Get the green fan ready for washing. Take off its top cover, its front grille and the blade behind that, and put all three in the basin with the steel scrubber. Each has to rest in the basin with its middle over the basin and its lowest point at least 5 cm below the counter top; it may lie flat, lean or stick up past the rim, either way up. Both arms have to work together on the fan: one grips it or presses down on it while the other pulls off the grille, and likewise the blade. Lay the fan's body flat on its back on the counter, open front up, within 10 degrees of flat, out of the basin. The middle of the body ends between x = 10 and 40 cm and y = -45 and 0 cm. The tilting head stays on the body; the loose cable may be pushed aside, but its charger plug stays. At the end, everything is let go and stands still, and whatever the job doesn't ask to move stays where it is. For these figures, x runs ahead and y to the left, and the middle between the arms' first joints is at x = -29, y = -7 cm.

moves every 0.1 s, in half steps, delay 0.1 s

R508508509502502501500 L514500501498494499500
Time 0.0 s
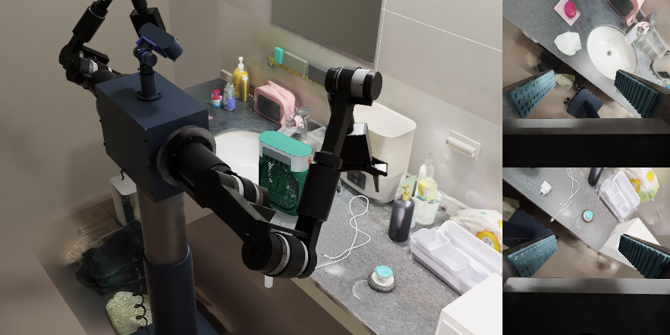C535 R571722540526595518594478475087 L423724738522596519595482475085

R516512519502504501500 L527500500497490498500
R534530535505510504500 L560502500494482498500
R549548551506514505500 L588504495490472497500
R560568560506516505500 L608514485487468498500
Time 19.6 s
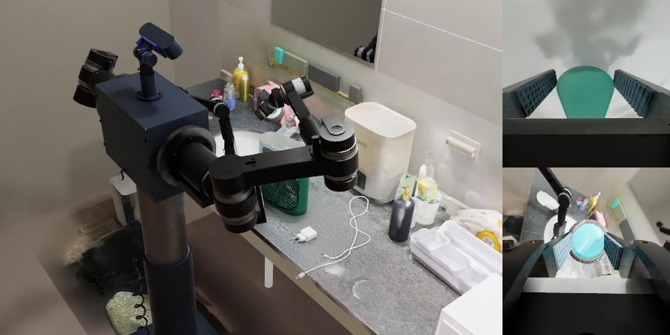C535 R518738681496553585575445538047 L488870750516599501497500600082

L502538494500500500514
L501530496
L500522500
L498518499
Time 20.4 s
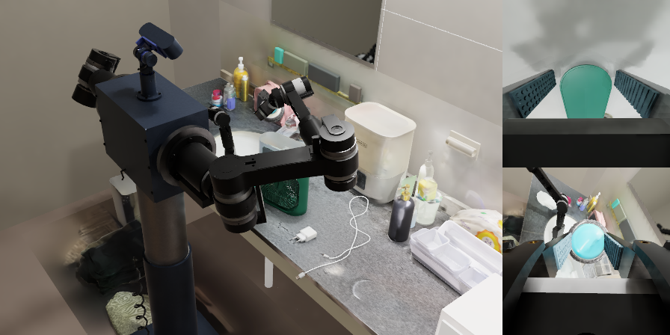C535 R518738681496553585575445538047 L488878750516599501497500600085

hold
hold
L502490501
L502482501
L503458502
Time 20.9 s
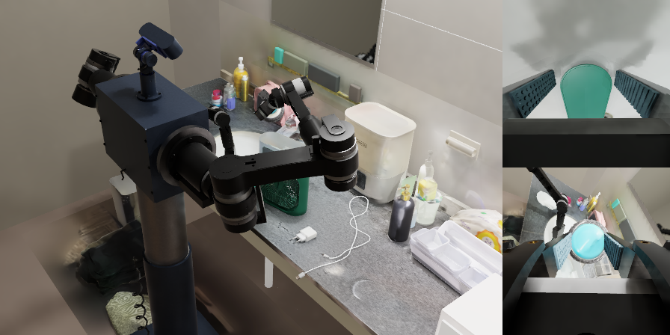C535 R518738681496553585575445538047 L488876750516599501497500600085

L505436504
L509402502
L508378499
L510366497
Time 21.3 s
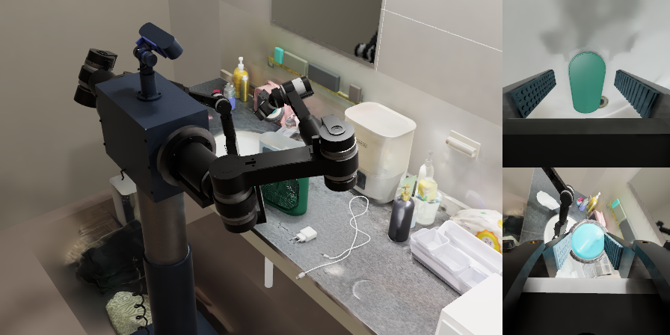C535 R518738681496553585575445538047 L490857749516599500497500600085

L508362496
L512366487495498496500
L515370479492498494500
L518374469487498490500
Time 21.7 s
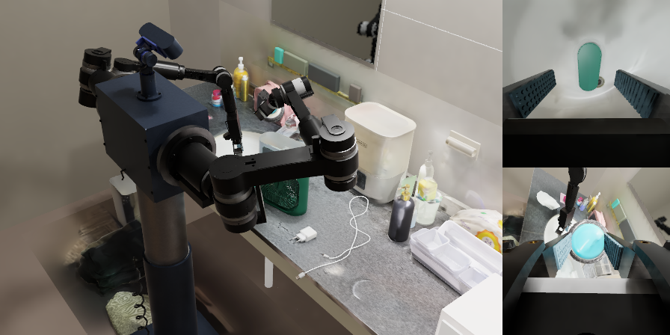C535 R518738681496553585575445538047 L492828746518598498496503600085

L521380458484498488500
L522386449479496485500
L524388441474496481500
L525390436471496479500
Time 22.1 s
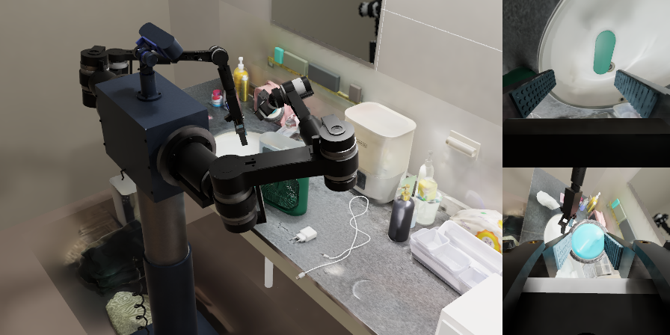C535 R518738681496553585575445538047 L497803735529594483495519598085

L523390435469496477500
L519388437471496479495
L516386437471496479495
L513384442471498479494
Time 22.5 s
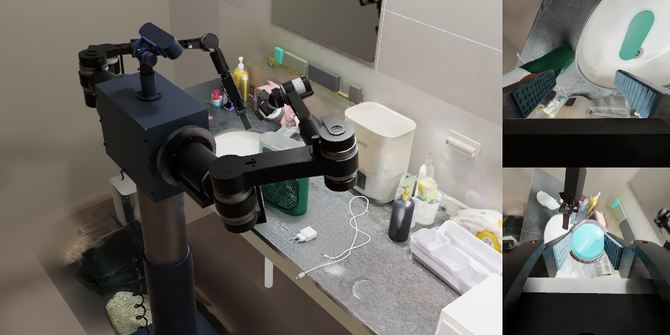C535 R518738681496553585575445538047 L502779720544582464498542591081

L508382446473498480500
L504380448474498478500
L501382451474500478500
L496380452474500478500
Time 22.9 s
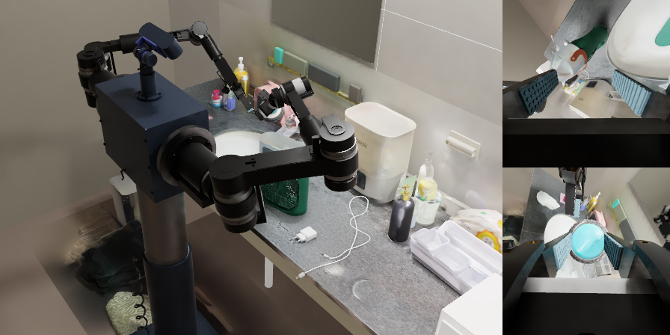C535 R518738681496553585575445538047 L503756709555567450504557582080

L493376455474500478500
L498400459479500482500
L504420458484500485500
L515466464490500493500
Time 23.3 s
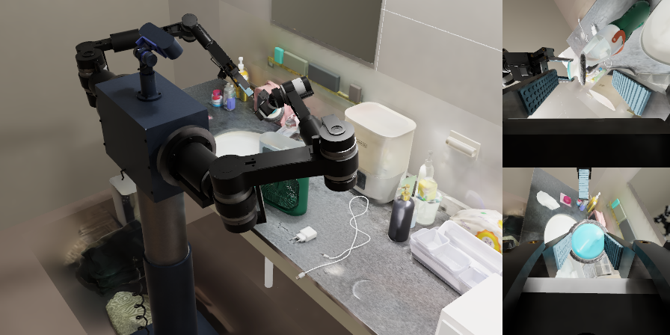C535 R518738681496553585575445538047 L503731698564547439515570570080

L526508472
L516512485
L504502495
hold
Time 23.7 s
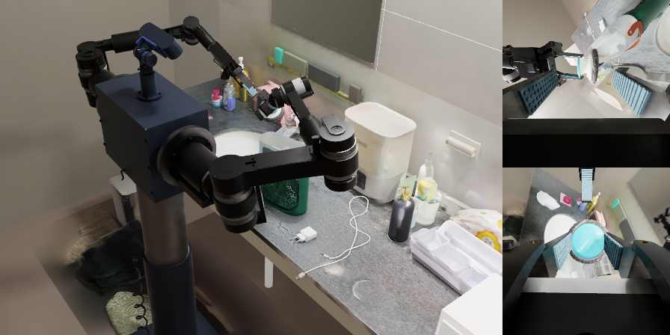C535 R518738681496553585575445538047 L506731694565546439516571569080

hold
L504502498
L508506493
L517512487500500500493
L526516482500500500493
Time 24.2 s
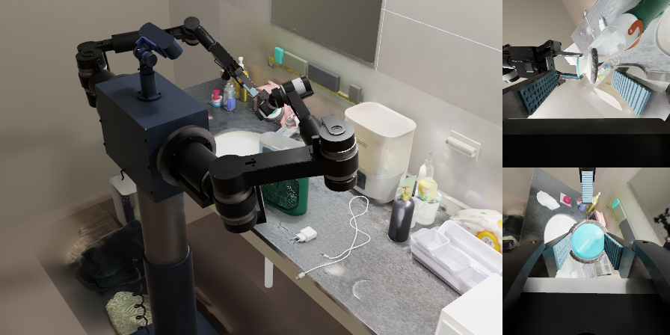C535 R518738681496553585575445538047 L508732693565545439516571569078

L531520475500500500493
L535522473
L533522472
L531522475
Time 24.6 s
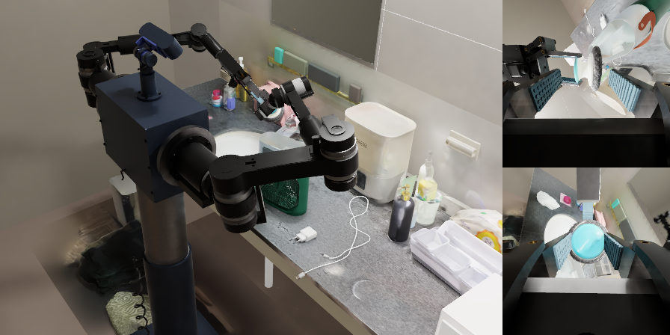C535 R518738681496553585575445538047 L515737687565546439516570569072

L521516481
L514510488
L508504496500500500465
L501500498500500500465
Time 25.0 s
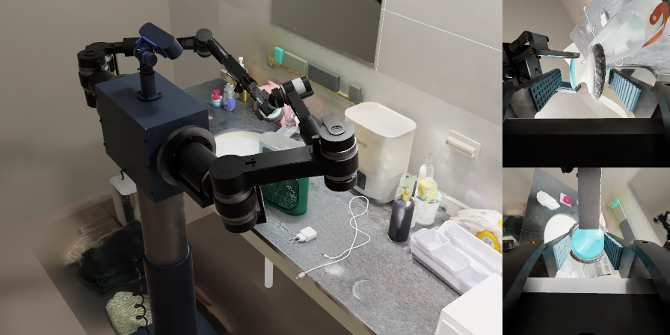C535 R518738681496553585575445538047 L518739685565546439516570569066

L500500500500500500475
L500500500500500500492
L500500500500500500492
L500500500500500500492
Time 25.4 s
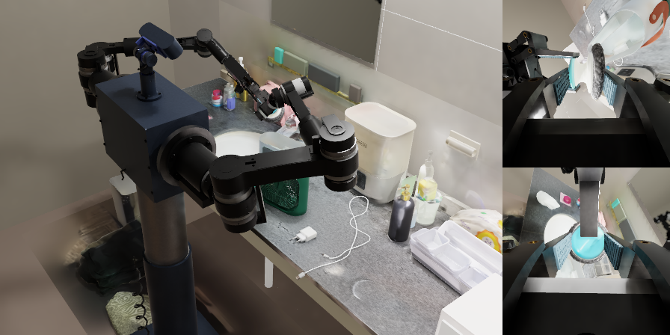C535 R518738681496553585575445538047 L518740685565546439516570569044

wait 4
R498500499500500500522
R500500500500500500522
R500500500500500500517
hold
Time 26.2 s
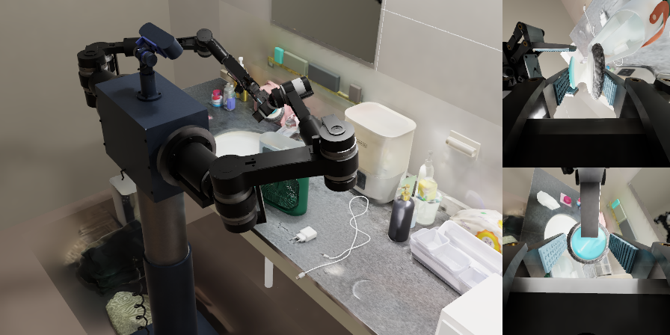C535 R518738681496553585575445538068 L518740685565546439516570569044

hold
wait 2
R500492487
R501484476
R510482460498504503500 L494504511498496503490
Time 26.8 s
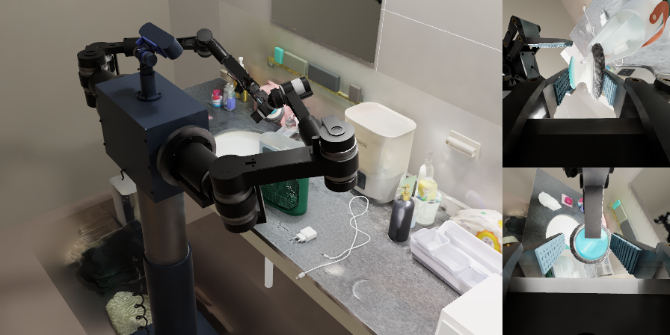C535 R517737679495553585575446538068 L518740685565546439516570569044

R521482448497508508500 L489508522496494505490
R546510455491524518500 L478518546496486509490
R568542466485536531500 L467526568493478512490
R574556470483540533500 L458532591491472516490
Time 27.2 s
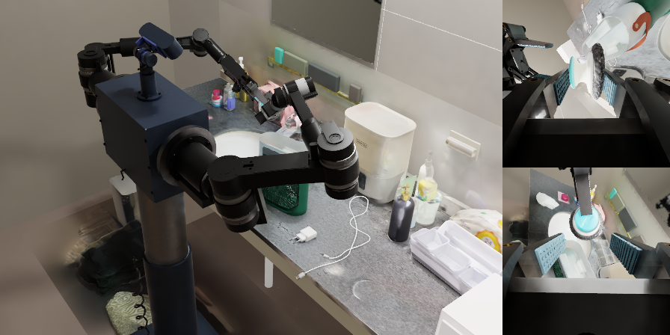C535 R525739670501559581587459528068 L514743694568548444504574567044

R574562468482544534500 L452536599489470519490
R572562464483544533495 L454542595489468519490
R571562461486546532495 L461548590490468517490
R563556462487542528494 L469560582491468518490
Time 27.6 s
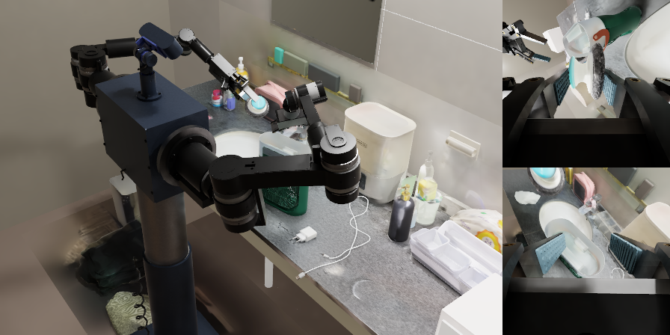C535 R541752662510570571599487498062 L504752714572553456478578558044

R553548465488536523500 L478568571490470520490
R537534473493526517500 L487578558489470519490
R524524481494518511500 L497588548490470517490
R513512490496510505500 L507600535491470518490
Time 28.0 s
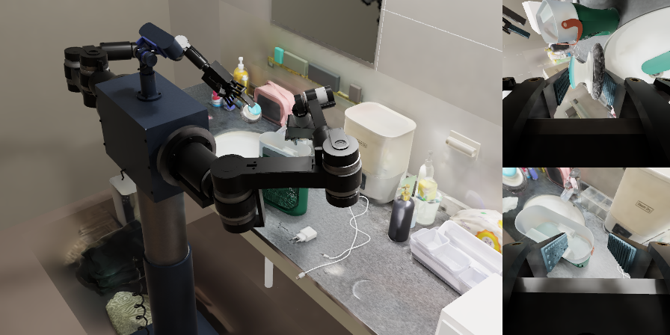C535 R550760656515576563597500477061 L501769727573561468454578543044

R505504496 L514608525490470520490
L518608523490474517490
L519606519491474516490
L515586516492478514490
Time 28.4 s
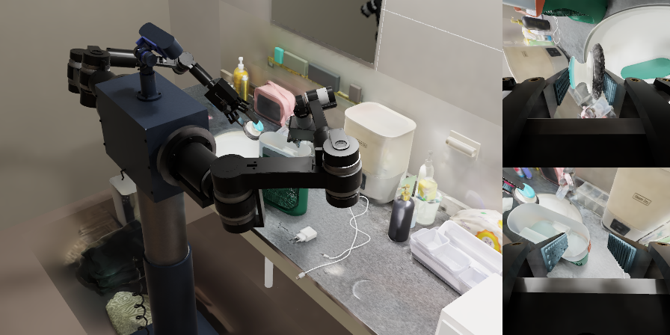C535 R551761655516576563597500476061 L505792733570569480436573524044

L510568513494484511490
L507544508497490508490
L503524502499496504490
L503510500
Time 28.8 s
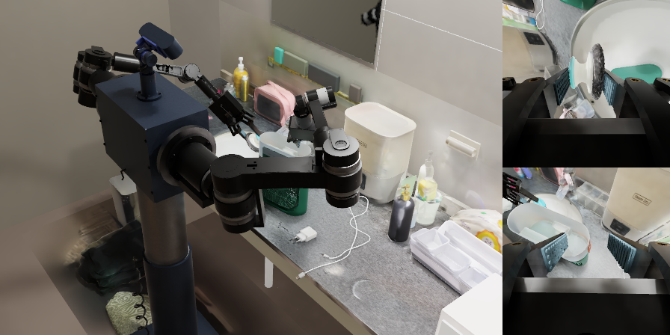C535 R551761655516576563597500476061 L506802735567572483430569517044

hold
hold
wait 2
R499500502 L501512498
R499502502 L504524498
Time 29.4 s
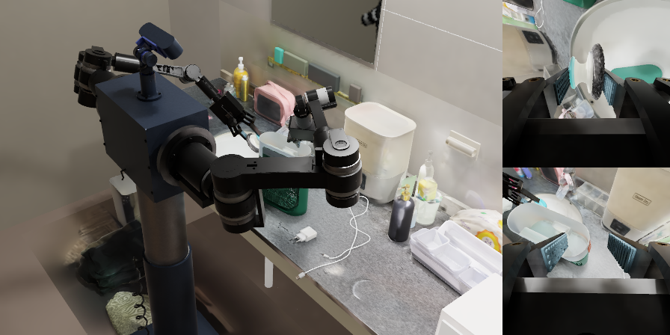C535 R551761655516576563597500476061 L507803734567572484429569516044

R500506503500500500495 L509552494
R502508504500500500495 L513578492
R502510504500500500492 L518600489
R501512506 L521610488
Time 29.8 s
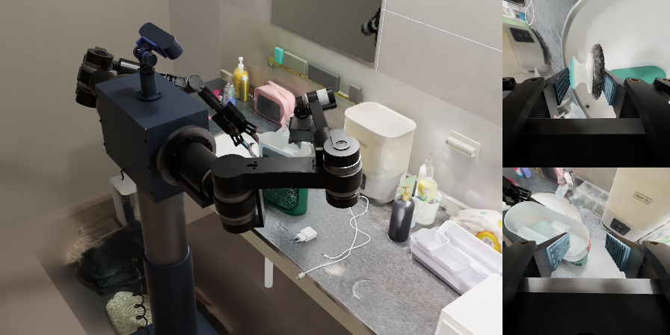C535 R551762656516576563597500476055 L509819734567572484430569517044

R501512506500500500492 L521614485
R501510506 L522612484
R501510506502500501493 L520606483
R501512506 L519596484
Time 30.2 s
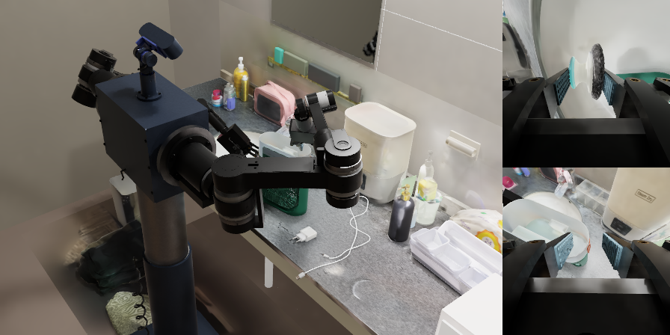C535 R551764657515576563597500476045 L514842732567572484430569517044

R502514507500500500493 L520582487
R501512508500500500495 L518568489
R500516513 L516554489
R504520515 L516544489
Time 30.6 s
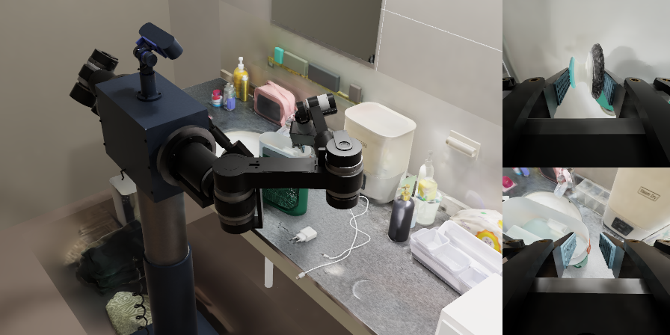C535 R552767659516576563597500476036 L517858730567572483430569517044

R504524518 L514538491
R503526520 L511534496
R501518516 L508522493
R498510509 L505510496
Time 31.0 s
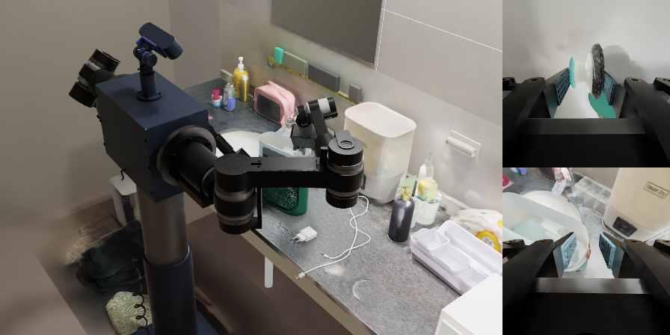C535 R553772662515576563597500476036 L520864729567572484430569516044

R499506504500500500464 L502504497500500500529
R500502503500500500464 L501502498500500500529
R500500500500500500477 L500500500500500500523
R500500500500500500494 L501500498500500500506
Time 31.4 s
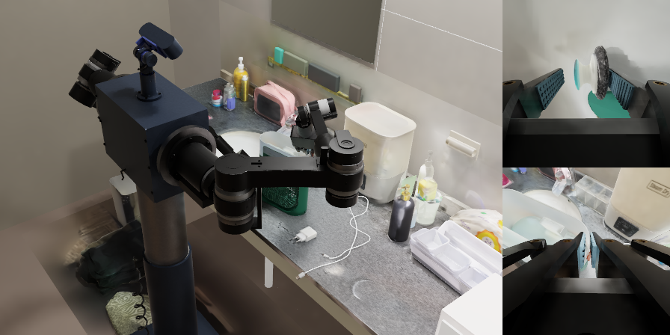C535 R553773663515576563597500476007 L520865729567572484430569516070

R500500500500500500494
R499500502499500502494
hold
R500498500 L494494501
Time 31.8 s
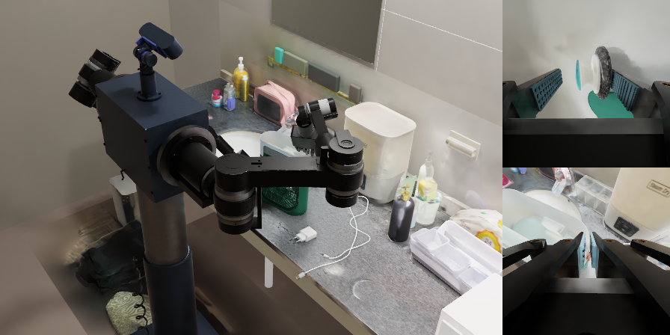C535 R553773663515576563597500476007 L520865729567572484430569516070

R500494500 L492488501
R500488500 L484476505
R500482500 L474464508
R500482500 L468456513
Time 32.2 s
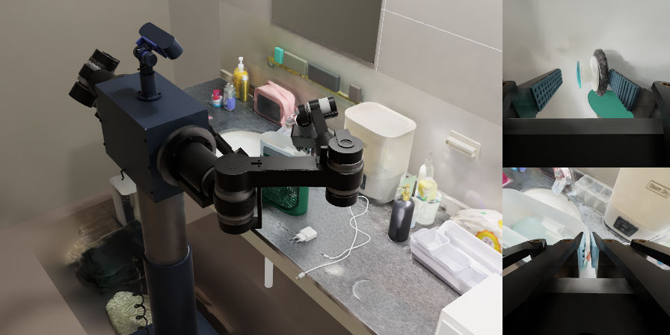C535 R553771662515577562597500477007 L516860729567572483429569516070

R500482500 L466450509
R499490502 L469458512
R500496503 L474468511
L486482505
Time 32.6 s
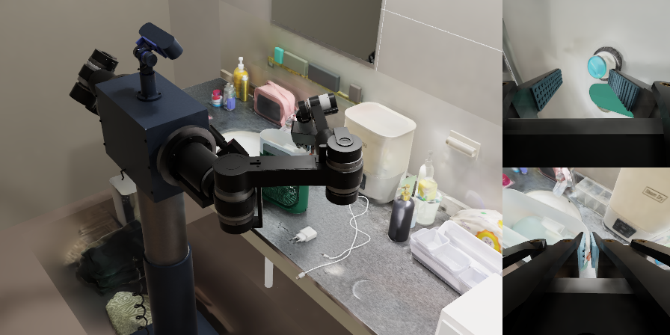C535 R553769662515577562597499477007 L510852731567572484429569516070

L496494502
hold
hold
hold
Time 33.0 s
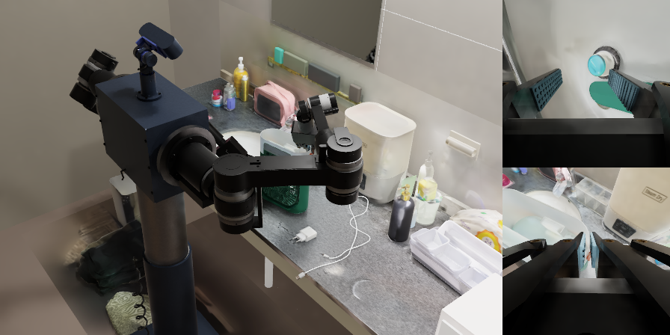C535 R553769662515577562597500477007 L510851731567572484429569516070

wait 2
R501500496499504504494 L499494502
R503502492501508508494 L497486500503500500500
R511504486500516520494 L494470498506502502500
R517506477499522529494 L492456497508502503500
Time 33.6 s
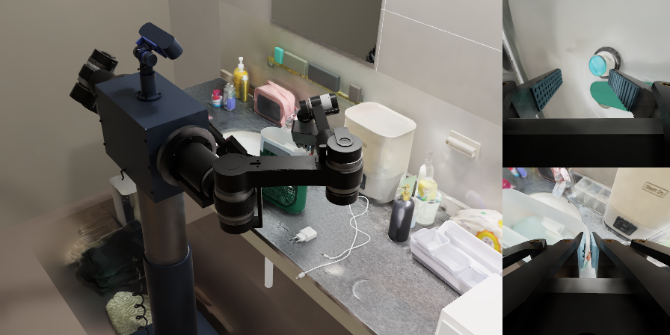C535 R553770661513578561595508470007 L509847731566573485429568517070

R517512470500528537494 L492442501512504501500
R515516466499532542494 L487438500513504502500
R512524464498534543494 L487434500513504502500
R507530463499534544494 L488432499515506504500
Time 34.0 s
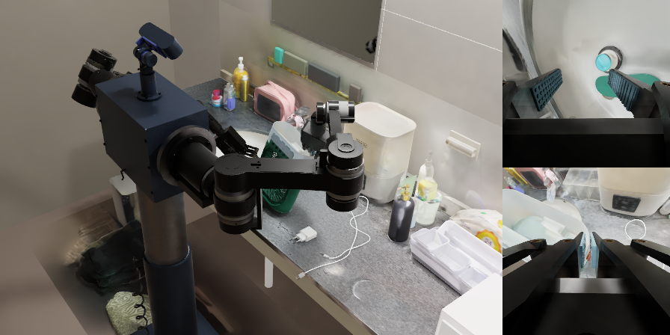C535 R556773654503581559579534449007 L507834730565575490428565524070

R501538461501534543494 L490434500515504504500
R498544459501534543494 L490434500513504502500
R489552457499532544494 L488434499513504502500
R484554458498534543494 L488434499513504502500
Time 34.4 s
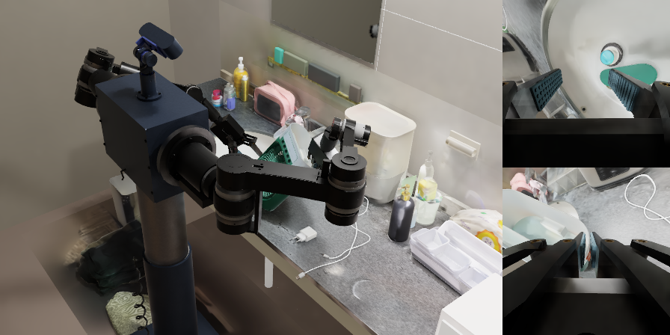C535 R556782645492580560549556433007 L505820730563578495427561531070

R477560458498534543494 L488432499513504502500
R475562459499532544494 L490434500510502503500
R470564460499534544494 L490434500512504504500
R464568461498534543494 L490434497513504502500
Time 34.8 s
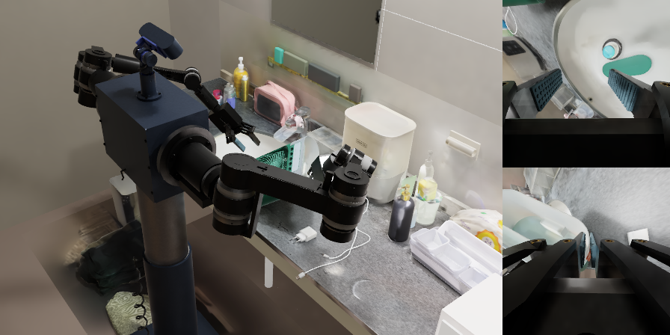C535 R550795637482576563509565424007 L503806729561579500427556538070

R461568461499530542494 L493438490513504502500
R460566463500530540494 L493442482515504504500
R461560469498528536494 L497450468521506505495
R463556473498526533494 L500458453525506506495
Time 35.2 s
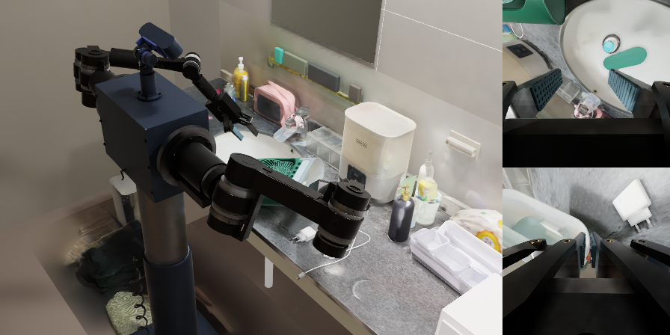C535 R542808630475570567473562426007 L501794726558581509426549546070

R468550479500520527494 L506468435528508506480
R470548480499518524494 L509476420531510508483
R472540484499516522494 L513484405536512509475
R477534488500512517494 L517490393537512510487
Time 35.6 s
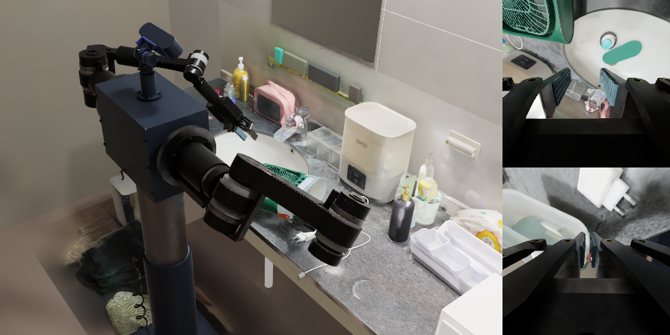C535 R537817626473566571453555431007 L502789712555581521426535557045

R483526493500510513494 L521500401533510509477
R486520495500506510494 L527506403530512507488
R487518498500504507494 L532518419522510507493
R488518499501504506494 L535526436518506506500
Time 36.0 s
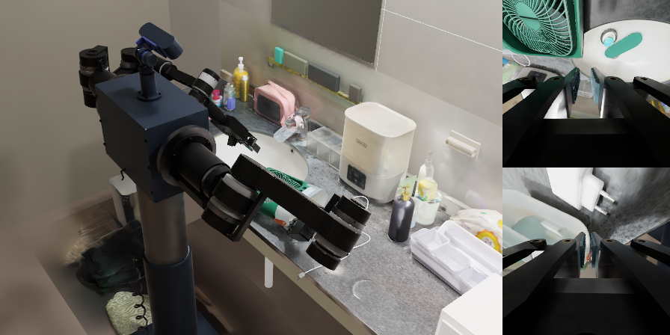C535 R533822625472563572442549435007 L508789690552577537430514570018

R491516498501504506494 L536532447513504502500
R491514498501504506494 L537534463509504502500
R491510498 L529528471506504502500
R494508498499502502494 L520522480504502501500
